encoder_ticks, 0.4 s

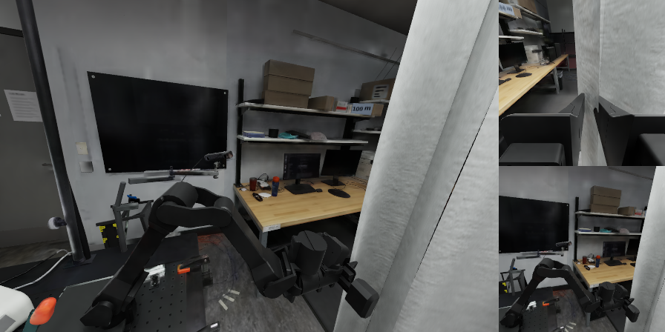R joints -20 122 67 50 -21 -1, 564 -137 162, 100 2 -9, 2 -100 -2, 8. Camera 170 -345 504, 36 89 -27, 93 -36 7
1824,3435,2809,2613,1813,2039,8

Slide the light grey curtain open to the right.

1792,3449,2835,2604,1806,2041,5
